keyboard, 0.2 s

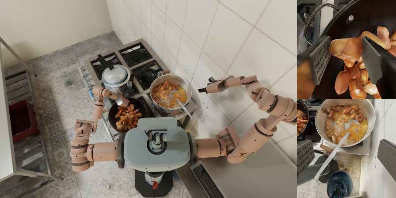R 367 925 629, -39 83 41, 81 10 58, 82. L -206 1241 712, 32 89 31, 53 10 -84, 38. Camera 1391, -1 86 51, 100 2 0

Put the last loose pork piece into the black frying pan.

L> a13 f22 s5 k1 q1 j1 x5
